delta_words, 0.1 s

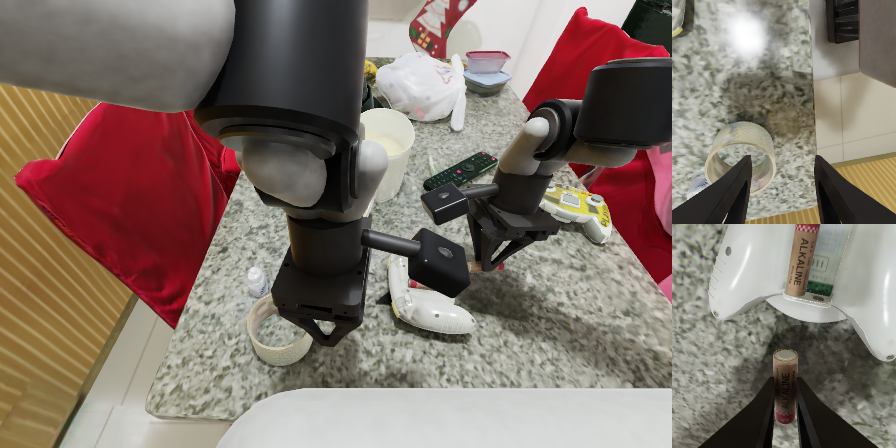R 206 356 279, -8 97 -22, -16 20 97, 13. L -3 298 160, 3 99 -14, -17 -13 -98, 39. Base. Camera 440, 0 72 70, 100 0 0

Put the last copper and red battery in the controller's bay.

R left 27 up 5 away 2 tipnear 2 cw 3 close 7 L right 0 open 1 B500500500
